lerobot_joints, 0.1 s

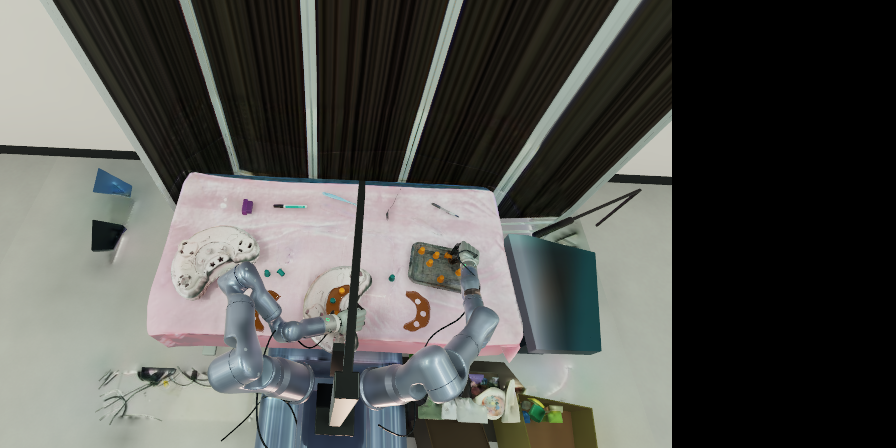R joints 36 -99 54 -27 -25 3 -50, 535 -443 15, 27 59 -76, 91 -42 0, 16, tips -18 97 114, -36 115 137, -40 79 98, -50 82 79, -68 78 74. L joints -72 -100 -3 -114 31 52 124, 263 -26 74, 52 22 -82, -2 -96 -27, 83, tips -8 73 134, 4 146 142, 15 78 86, 28 81 72, 46 79 68. Camera -146 24 1382, 51 0 -86, 4 -100 3
{"right_j1.pos": 35.6, "right_j2.pos": -98.9, "right_j3.pos": 54.2, "right_j4.pos": -27.1, "right_j5.pos": -25.1, "right_j6.pos": 3.4, "right_j7.pos": -50.5, "right_grip.pos": 15, "right_thumb_x.pos": -18.3, "right_thumb_y.pos": 97.3, "right_thumb_z.pos": 113.8, "right_index_x.pos": -35.8, "right_index_y.pos": 115.3, "right_index_z.pos": 136.9, "right_middle_x.pos": -39.8, "right_middle_y.pos": 78.6, "right_middle_z.pos": 97.7, "right_ring_x.pos": -50.5, "right_ring_y.pos": 82.4, "right_ring_z.pos": 78.7, "right_little_x.pos": -68.2, "right_little_y.pos": 78.0, "right_little_z.pos": 73.8, "left_j1.pos": -71.5, "left_j2.pos": -100.3, "left_j3.pos": -3.4, "left_j4.pos": -113.8, "left_j5.pos": 31.4, "left_j6.pos": 51.7, "left_j7.pos": 123.8, "left_grip.pos": 81, "left_thumb_x.pos": -8.1, "left_thumb_y.pos": 72.8, "left_thumb_z.pos": 133.8, "left_index_x.pos": 4.4, "left_index_y.pos": 146.2, "left_index_z.pos": 141.5, "left_middle_x.pos": 14.8, "left_middle_y.pos": 77.6, "left_middle_z.pos": 86.3, "left_ring_x.pos": 27.5, "left_ring_y.pos": 80.6, "left_ring_z.pos": 72.2, "left_little_x.pos": 46.0, "left_little_y.pos": 78.8, "left_little_z.pos": 68.2}

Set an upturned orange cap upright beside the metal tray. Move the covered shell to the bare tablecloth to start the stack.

{"right_j1.pos": 35.6, "right_j2.pos": -89.0, "right_j3.pos": 37.8, "right_j4.pos": -40.9, "right_j5.pos": -12.0, "right_j6.pos": 10.4, "right_j7.pos": -46.4, "right_grip.pos": 8, "right_thumb_x.pos": -18.3, "right_thumb_y.pos": 97.2, "right_thumb_z.pos": 113.9, "right_index_x.pos": -35.9, "right_index_y.pos": 116.1, "right_index_z.pos": 137.2, "right_middle_x.pos": -39.8, "right_middle_y.pos": 78.6, "right_middle_z.pos": 97.7, "right_ring_x.pos": -50.5, "right_ring_y.pos": 82.4, "right_ring_z.pos": 78.8, "right_little_x.pos": -68.2, "right_little_y.pos": 77.9, "right_little_z.pos": 73.7, "left_j1.pos": -71.5, "left_j2.pos": -100.3, "left_j3.pos": -3.4, "left_j4.pos": -113.8, "left_j5.pos": 31.4, "left_j6.pos": 51.7, "left_j7.pos": 123.8, "left_grip.pos": 64, "left_thumb_x.pos": -8.0, "left_thumb_y.pos": 72.1, "left_thumb_z.pos": 134.2, "left_index_x.pos": 4.4, "left_index_y.pos": 146.4, "left_index_z.pos": 141.5, "left_middle_x.pos": 14.8, "left_middle_y.pos": 77.6, "left_middle_z.pos": 86.2, "left_ring_x.pos": 27.5, "left_ring_y.pos": 80.6, "left_ring_z.pos": 72.2, "left_little_x.pos": 46.0, "left_little_y.pos": 78.8, "left_little_z.pos": 68.2}
